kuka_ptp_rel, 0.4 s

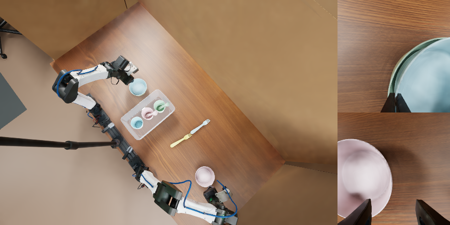R joints -61 121 101 -67 -21 -52, 255 -587 101, 34 14 -93, -14 -97 -19, 42. L joints 8 86 47 -32 12 0, 307 256 66, 34 -17 -93, 9 -97 21, 3. Camera 204 -263 1168, 14 17 -98, 77 -64 0

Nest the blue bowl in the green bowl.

R: PTP_REL {A1 -0.11, A2 -0.24, A3 -0.60, A4 0.76, A5 -0.06, A6 -0.23}
R: GRIP(42.9)
L: PTP_REL {A1 0.04, A2 -0.06, A3 -0.04, A4 0.04, A5 0.08, A6 0.21}
L: GRIP(0.0)
